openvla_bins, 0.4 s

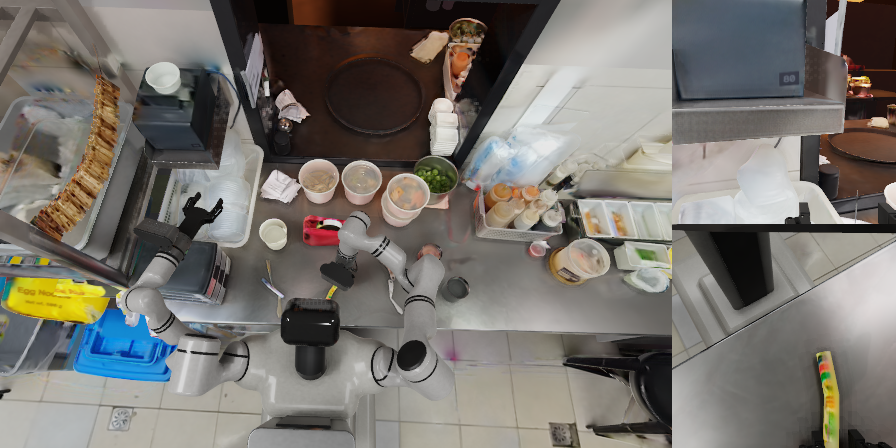R 8 185 1185, -13 55 82, -86 -48 19, 26. L -365 -68 1029, 29 -76 59, 96 27 -12, 62. Camera 1185, 2 -40 -92

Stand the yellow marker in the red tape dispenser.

128 131 132 128 128 128 103 128 128 128 128 128 128 255
